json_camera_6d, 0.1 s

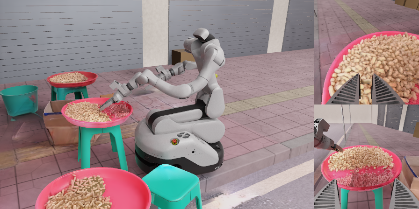R -108 -143 2166, -87 45 -20, -37 -32 87, 119. L -381 23 1909, -79 58 19, -5 -36 93, 26. Camera 1231, 0 -94 -34
{"right": {"position": [-0.108, -0.143, 2.166], "rotation": [-0.326, -0.832, -0.450, -0.372, -0.325, 0.870], "gripper": 0.119}, "left": {"position": [-0.381, 0.023, 1.909], "rotation": [-0.607, -0.730, -0.312, -0.046, -0.360, 0.932], "gripper": 0.026}}

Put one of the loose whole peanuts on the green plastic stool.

{"right": {"position": [-0.108, -0.143, 2.166], "rotation": [-0.326, -0.832, -0.450, -0.372, -0.325, 0.870], "gripper": 0.119}, "left": {"position": [-0.385, 0.027, 1.880], "rotation": [-0.565, -0.714, -0.413, -0.122, -0.423, 0.898], "gripper": 0.024}}
